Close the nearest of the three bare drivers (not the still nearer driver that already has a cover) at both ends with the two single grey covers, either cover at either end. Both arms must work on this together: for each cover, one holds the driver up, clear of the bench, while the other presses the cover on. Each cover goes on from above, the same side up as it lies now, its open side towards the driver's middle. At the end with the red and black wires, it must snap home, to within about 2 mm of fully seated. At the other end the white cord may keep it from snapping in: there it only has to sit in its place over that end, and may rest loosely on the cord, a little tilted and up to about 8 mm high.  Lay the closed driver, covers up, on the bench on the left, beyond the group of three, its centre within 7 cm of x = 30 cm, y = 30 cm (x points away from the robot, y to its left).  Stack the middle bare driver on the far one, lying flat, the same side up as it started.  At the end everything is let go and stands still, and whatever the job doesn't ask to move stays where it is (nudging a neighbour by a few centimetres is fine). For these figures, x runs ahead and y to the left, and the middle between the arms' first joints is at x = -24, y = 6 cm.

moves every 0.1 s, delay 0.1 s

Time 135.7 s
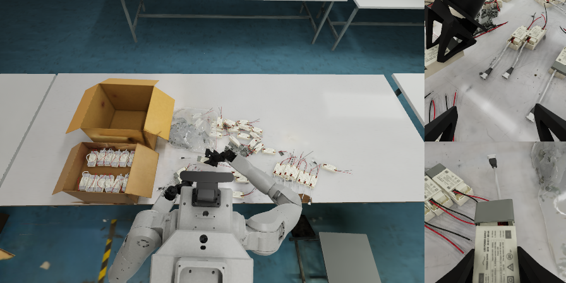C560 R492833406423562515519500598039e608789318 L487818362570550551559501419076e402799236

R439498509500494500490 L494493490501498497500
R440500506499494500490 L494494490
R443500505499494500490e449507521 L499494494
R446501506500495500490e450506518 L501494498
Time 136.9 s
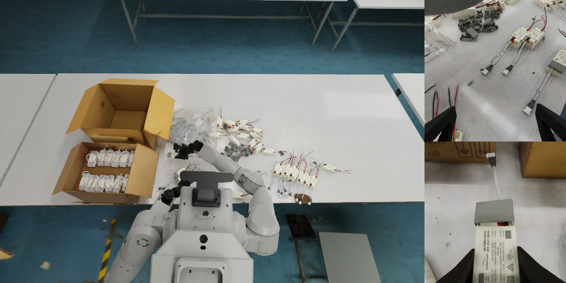C560 R440835415421562500500499600039e564791342 L483816358570548553561500421078e401796230

R494523498
R497524498
R497522498
R497519498
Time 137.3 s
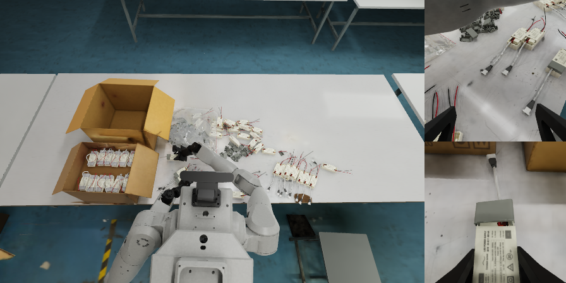C560 R438843415421562500500500600039e559792341 L483816358570548553561500421078e401796230

R497517498
R498517498
R499512498
R500506498
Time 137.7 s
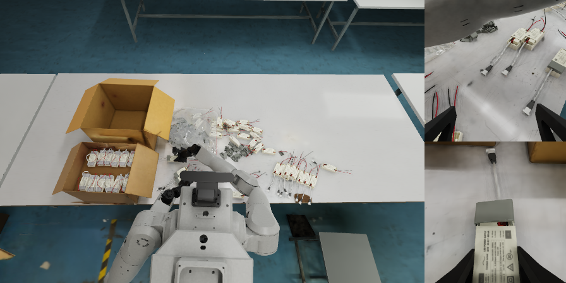C560 R438849415421562500500500600039e557792340 L483816358570548553561500421078e401796230

R500504498
R500503498
R500503498
R500503499
R500502499
hold
R500503499
R500505500
R500504500500499500529
